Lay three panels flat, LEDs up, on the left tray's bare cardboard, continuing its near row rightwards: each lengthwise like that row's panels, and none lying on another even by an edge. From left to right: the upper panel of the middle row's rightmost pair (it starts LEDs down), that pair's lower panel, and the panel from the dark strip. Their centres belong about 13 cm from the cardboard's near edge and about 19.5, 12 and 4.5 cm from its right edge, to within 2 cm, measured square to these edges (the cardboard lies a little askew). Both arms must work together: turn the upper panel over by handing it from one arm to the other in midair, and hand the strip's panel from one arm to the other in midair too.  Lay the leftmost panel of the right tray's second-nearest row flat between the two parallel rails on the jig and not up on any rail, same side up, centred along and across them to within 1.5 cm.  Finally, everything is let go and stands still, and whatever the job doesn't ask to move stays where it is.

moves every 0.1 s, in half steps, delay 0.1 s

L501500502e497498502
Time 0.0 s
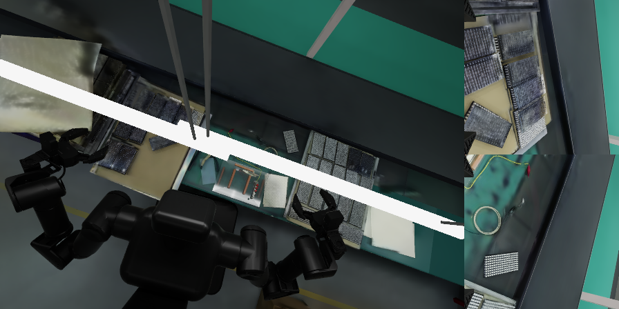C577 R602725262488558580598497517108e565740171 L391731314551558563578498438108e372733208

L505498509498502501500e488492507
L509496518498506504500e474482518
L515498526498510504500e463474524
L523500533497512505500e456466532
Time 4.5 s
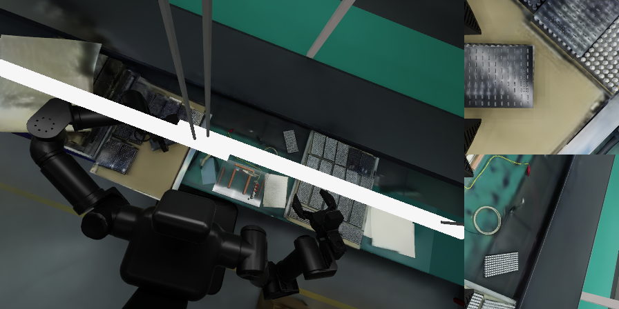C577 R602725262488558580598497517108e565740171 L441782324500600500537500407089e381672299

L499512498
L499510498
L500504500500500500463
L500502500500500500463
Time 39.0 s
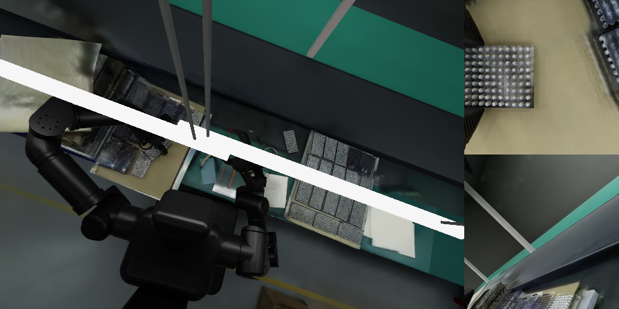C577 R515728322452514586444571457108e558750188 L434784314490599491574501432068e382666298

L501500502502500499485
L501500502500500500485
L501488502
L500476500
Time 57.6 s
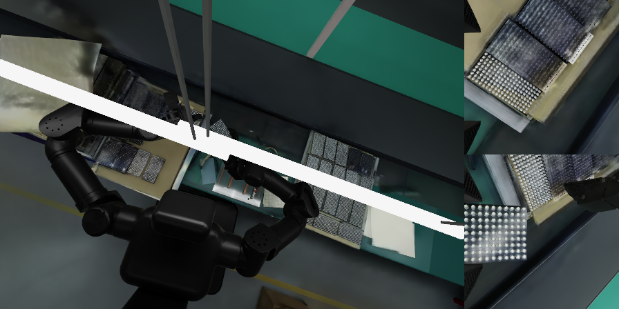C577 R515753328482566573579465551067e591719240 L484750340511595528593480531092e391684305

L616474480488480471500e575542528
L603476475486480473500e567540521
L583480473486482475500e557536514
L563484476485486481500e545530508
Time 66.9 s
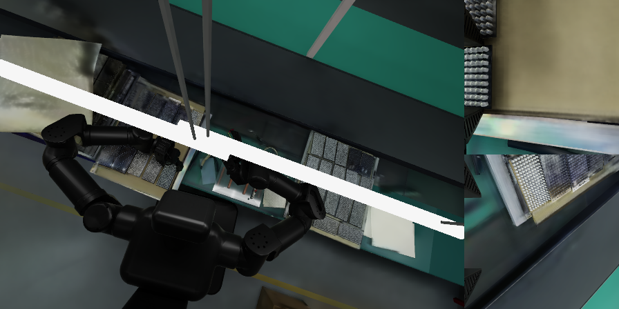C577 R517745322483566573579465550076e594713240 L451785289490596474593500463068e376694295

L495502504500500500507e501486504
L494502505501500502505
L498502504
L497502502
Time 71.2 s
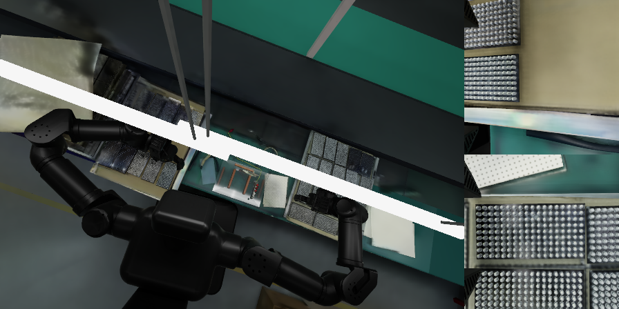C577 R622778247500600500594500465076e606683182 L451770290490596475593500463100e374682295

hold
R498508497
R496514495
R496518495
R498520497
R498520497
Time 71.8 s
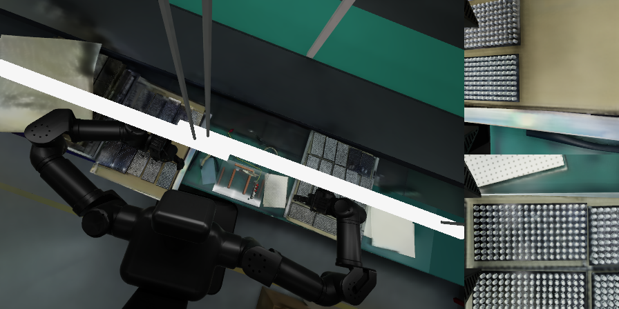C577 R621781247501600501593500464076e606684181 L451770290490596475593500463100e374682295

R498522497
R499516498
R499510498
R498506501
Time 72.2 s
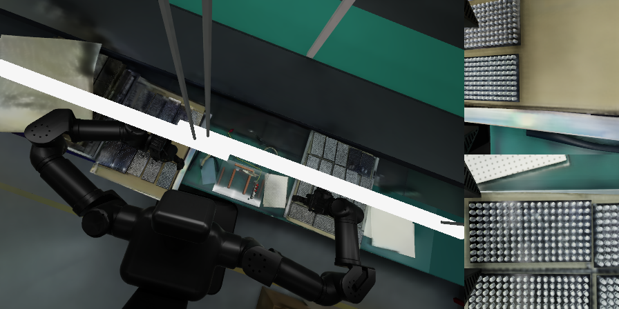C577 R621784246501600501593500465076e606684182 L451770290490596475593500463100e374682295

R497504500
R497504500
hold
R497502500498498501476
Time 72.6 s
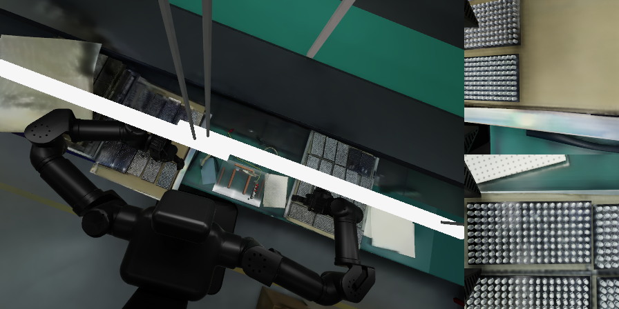C577 R621785247500600501593500464076e606684182 L451770290490596475593500463100e374682295

R497500500498498501476
R500500500500500500481
R502500499500500500485
R502500499500500500485
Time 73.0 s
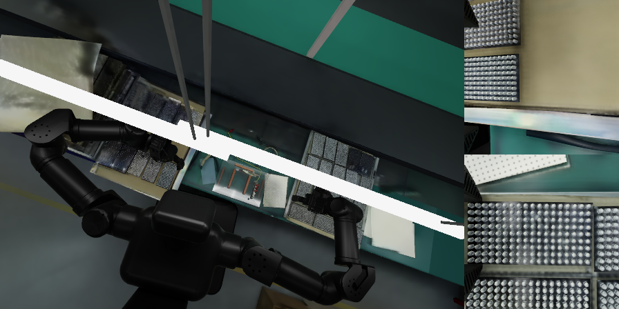C577 R621785247500600500594500465068e606684182 L451770290490596475593500463100e374682295

R500500500500500500485
R500488500
R500476500
R502482503e500488500
R504480505e500486500
R500476497
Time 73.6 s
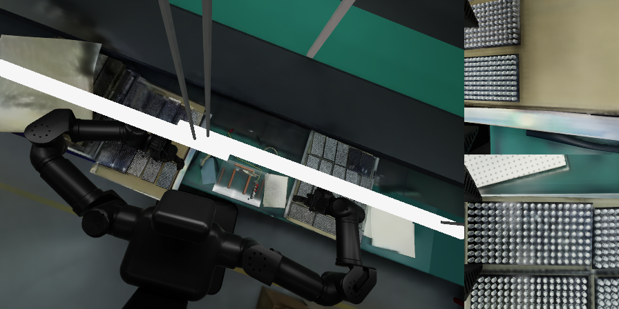C577 R621782246500600500594500465068e606683182 L451770290490596475593500463100e374682295

R500480503
R500480503
R500474503
R502480503
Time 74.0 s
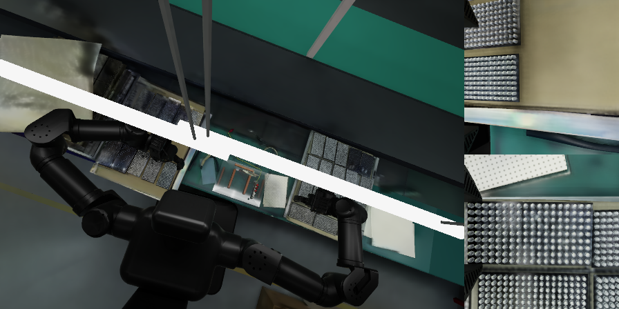C577 R620777246500600500594500465068e606682181 L451770290490596475593500463100e374682295

R502480503
R501474502
R502480503
R505480503
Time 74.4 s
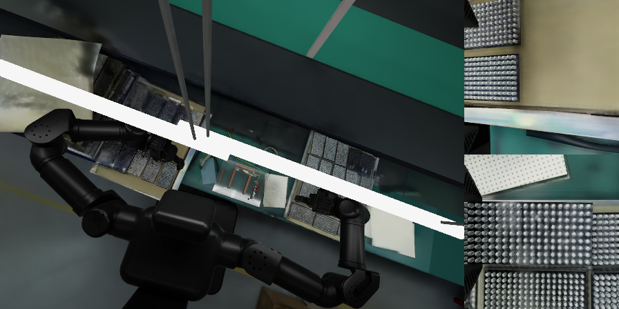C577 R620773246500600500594500465068e606681181 L451770290490596475593500463100e374682295

R503474500
R502480503e500484500
R502492503e501484502
hold
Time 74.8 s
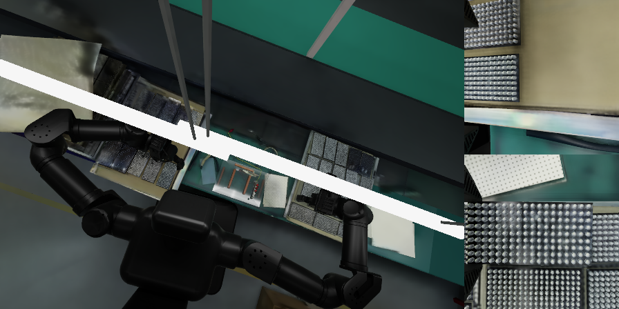C577 R621770246500600500594500465068e606680181 L451770290490596475593500463100e374682295

hold
hold
hold
R496500508e502500503
R484504525503498500490e503504508
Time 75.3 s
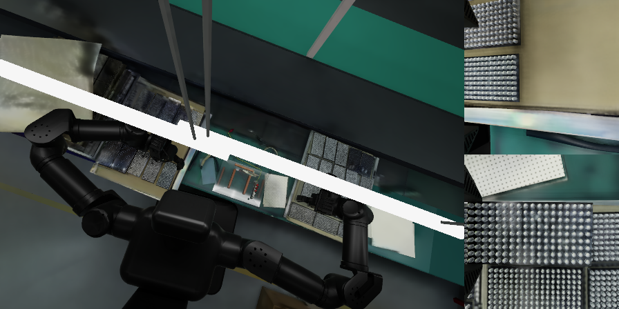C577 R620770248500600501594500465068e606679182 L451770290490596475593500463100e374682295

R464510548508494501490e505508516
R443514570512492503490e508510524
R424514585514490505490e510512533
R407514596515488506490e512514541
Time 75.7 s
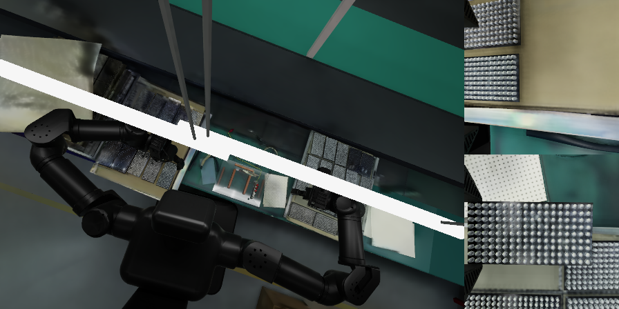C577 R611772260499600508595504469068e607681186 L451770290490596475593500463100e374682295

R388510600515488506490e513514549
R372504595516488508490e511512553
R357500587516488508490e510508555
R352496570513490507490e508504559
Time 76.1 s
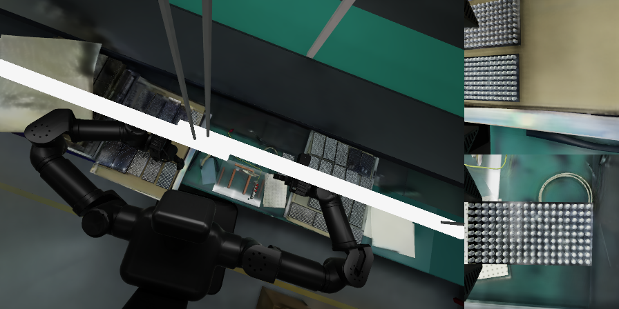C577 R586773281494598520596511476068e609683196 L451770290490596475593500463100e374682295

R346492550510492510490e507500563
R350492529505494509490e503496566
R357492505501494507490e501488570
R370490490498496504490e497480568
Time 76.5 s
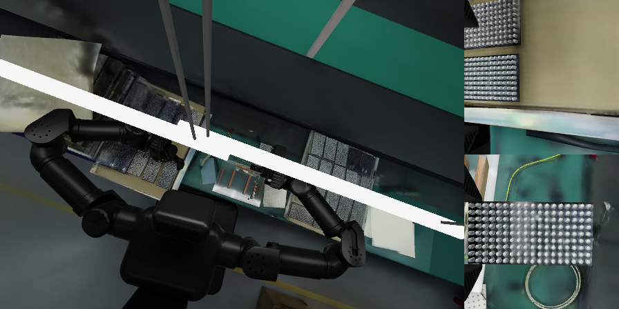C577 R556771288487596525596519480068e610682208 L451770290490596475593500463100e374682295

R391492468494498502490e495476562
R409496452492500499490e493472559
R430498440489502496490e492470555
R451500431487504493490e490468549
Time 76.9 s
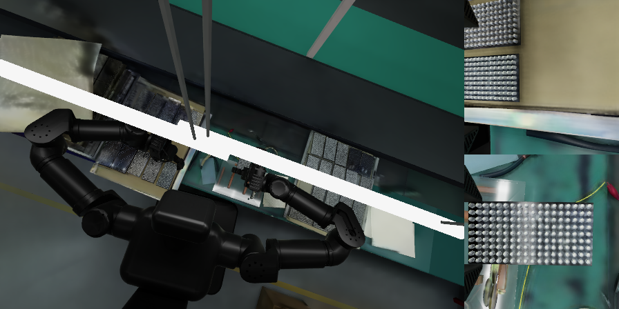C577 R537770280487597520596517477068e609677220 L451770290490596475593500463100e374682295

R470502429485506491490e489468544
R485502428484506490490e487468538
R497500431486506488490e487470533
R505500438487504487490e488474527
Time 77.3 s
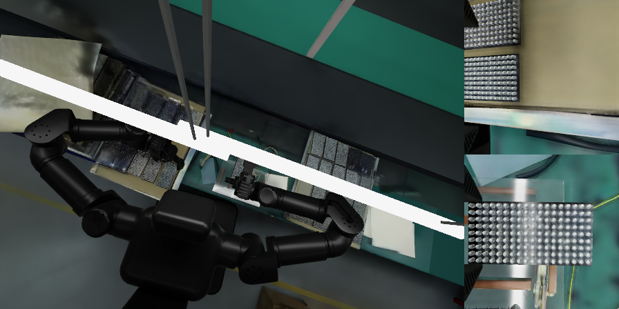C577 R534770265496599510595506469068e607671228 L451770290490596475593500463100e374682295

R509500450490504487490e490478520
R509498463493504491490e493484513
R506498475495502497490e497488505
R504500489e498492501
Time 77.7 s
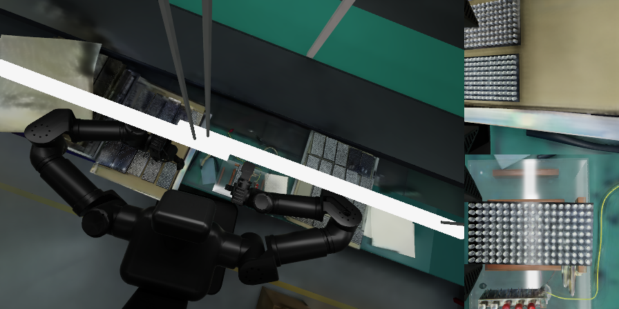C577 R535770259501600505594500467068e605668231 L451770290490596475593500463100e374682295

hold
hold
hold
hold
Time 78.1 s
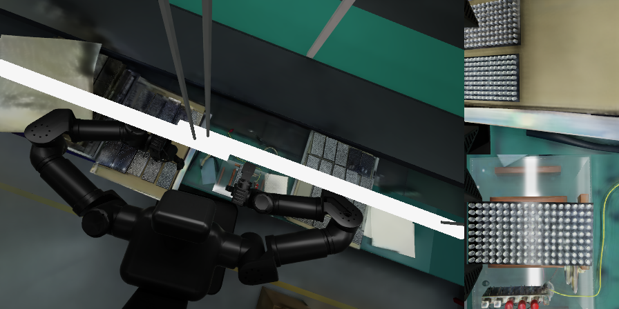C577 R535770258501600505594500467068e605667231 L451770290490596475593500463100e374682295

R497508492
R493514485500498500490
R494520482
R496524485499498498490
R498526491
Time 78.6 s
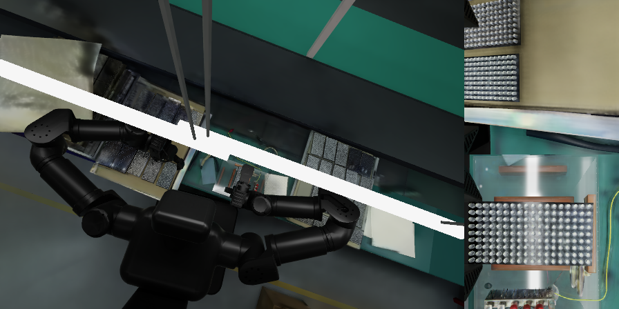C577 R534773257502600506595500468068e605669234 L451770290490596475593500463100e374682295

R498528491e500524510
R501528494e501526504
R499528496
R502528499
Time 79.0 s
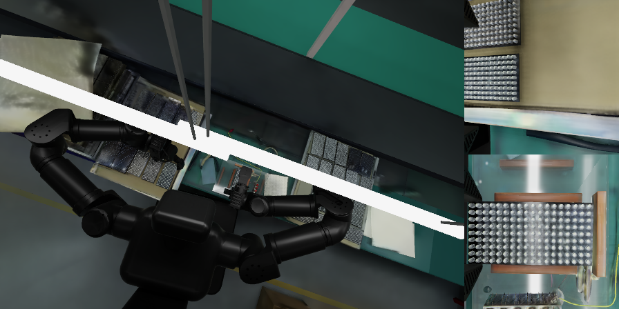C577 R534778256502600506595500469068e604673237 L451770290490596475593500463100e374682295

R502528499
R502526499
R500526497
R503524498e501520502
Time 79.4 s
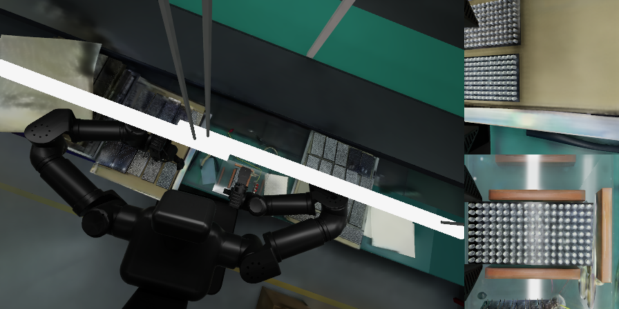C577 R534783256502600506595500469068e603675240 L451770290490596475593500463100e374682295

R503524498e502520499
R502518499
R500512500
R501508502
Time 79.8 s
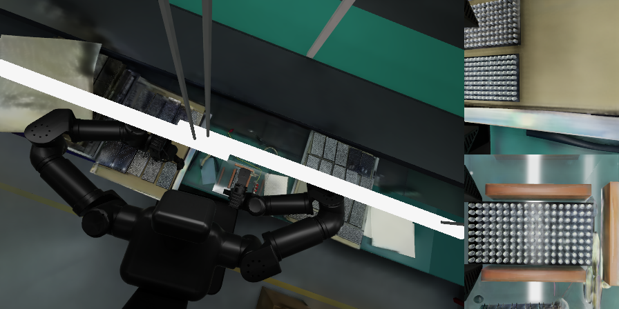C577 R534787255502600505595500469068e603678240 L451770290490596475593500463100e374682295

R501508502
R500504503500500500514
R501502502500500500513
R501502502500500500510
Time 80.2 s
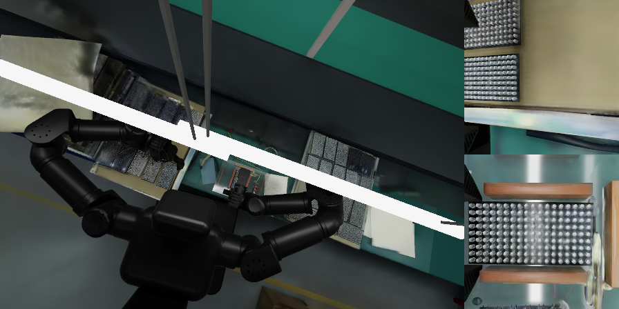C577 R534788255502600505595500469075e602679241 L451770290490596475593500463100e374682295

hold
hold
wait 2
R500488500
R500476500
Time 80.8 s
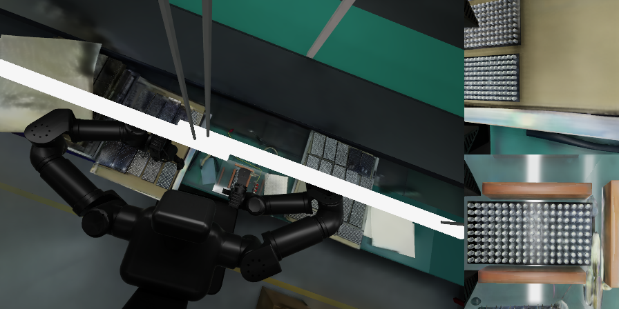C577 R534787255502600504595499469079e603678240 L451770290490596475593500463100e374682295

R500480503e510498480
R498478504501500502520e510500477
R498474501501500502520
R498480501501500502516
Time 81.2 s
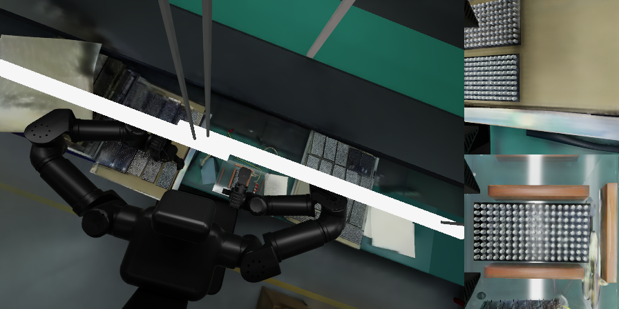C577 R534783255502600505595500469093e604677237 L451770290490596475593500463100e374682295

R498480501500500500507
R498474501
R498480504
R500480503
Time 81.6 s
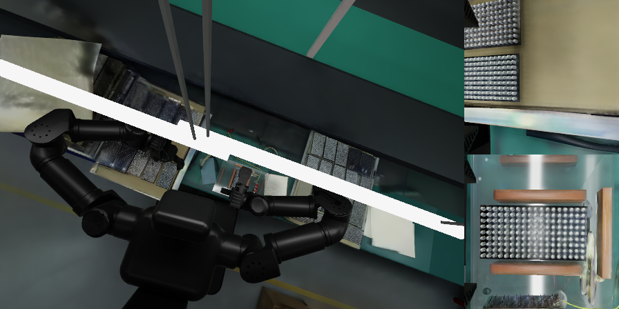C577 R534779255502600505595500469100e605676234 L451770290490596475593500463100e374682295

R500474500e508500478
R498480504e506502482
R498480504
R499474498
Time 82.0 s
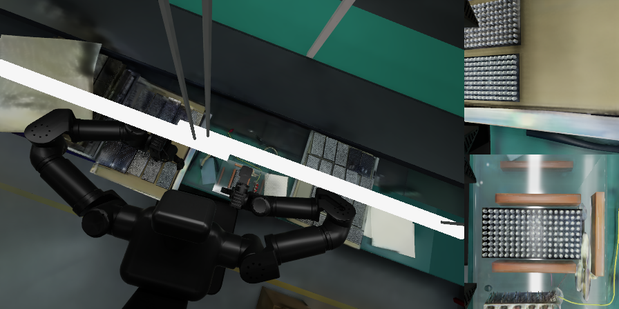C577 R534775255502600504595499469100e606675231 L451770290490596475593500463100e374682295

R500480503
R498492504
hold
hold
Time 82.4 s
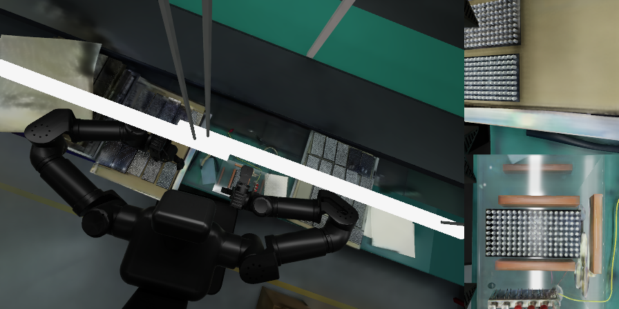C577 R534773256502600505595500469100e607674230 L451770290490596475593500463100e374682295

hold
hold
hold
hold
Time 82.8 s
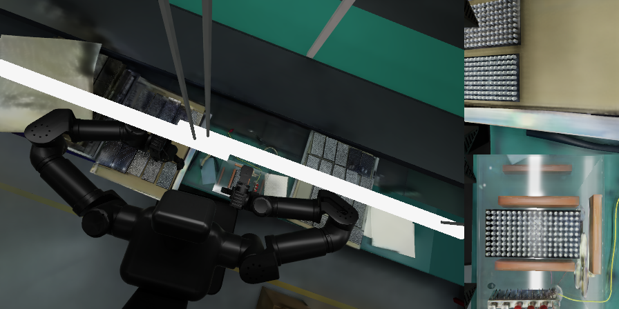C577 R534773255502600505595500469100e607674230 L451770290490596475593500463100e374682295

hold
hold
hold
hold
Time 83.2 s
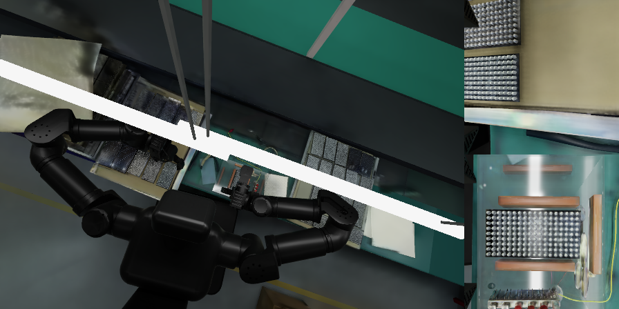C577 R534773255502600505595500469100e607674230 L451770290490596475593500463100e374682295

hold
hold
hold
hold
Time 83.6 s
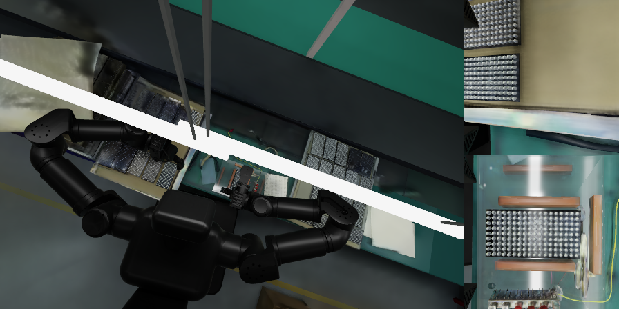C577 R534773255502600505595500469100e607674230 L451770290490596475593500463100e374682295

done
